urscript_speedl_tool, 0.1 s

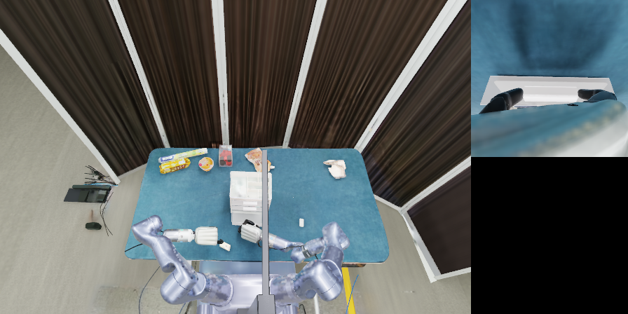R 60 1358 445, 2 81 58, -100 0 4, 70, tips -5 84 127, -13 140 140, -22 85 85, -38 77 76, -54 79 68. L -115 1304 360, 27 96 10, 96 -26 -13, 47, tips -5 88 121, 8 127 142, 19 82 84, 31 76 70, 49 80 63. Camera 1411, -1 84 54, 100 1 0

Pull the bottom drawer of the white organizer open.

speedl(in_tool([0.008, 0.001, -0.007, 0.00, 0.05, -0.01]), a=5) # right
rq_move(129) # right
set_thumb([0.000, 0.000, 0.000]) # right
set_index([0.000, 0.000, 0.000]) # right
set_middle([0.000, 0.000, 0.000]) # right
set_ring([0.000, 0.000, 0.000]) # right
set_little([0.000, 0.000, 0.000]) # right
speedl(in_tool([0.000, 0.000, 0.000, 0.00, 0.00, 0.00]), a=5) # left
rq_move(129) # left
set_thumb([0.000, 0.000, 0.000]) # left
set_index([0.000, 0.000, 0.000]) # left
set_middle([0.000, 0.000, 0.000]) # left
set_ring([0.000, 0.000, 0.000]) # left
set_little([0.000, 0.000, 0.000]) # left
